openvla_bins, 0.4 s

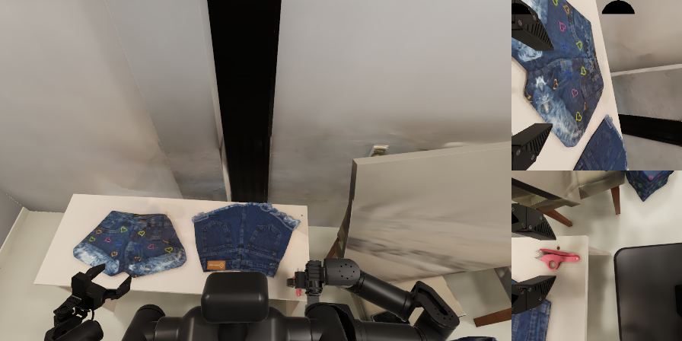R 175 439 1185, 0 42 91, -100 -4 2, 58. L -515 376 1167, 26 -32 91, 94 32 -15, 108. Camera 1304, 1 -56 -83

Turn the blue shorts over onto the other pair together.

130 127 139 82 156 235 141 128 128 128 128 128 128 255
